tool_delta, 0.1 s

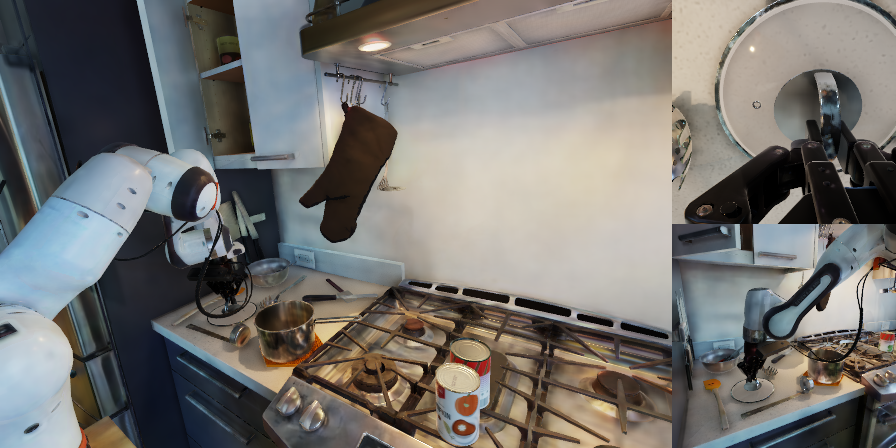R -423 517 1066, 2 99 17, -98 -1 18, 16. Camera 573, -2 25 97, 100 9 0

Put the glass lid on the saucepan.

R499500496500500500484
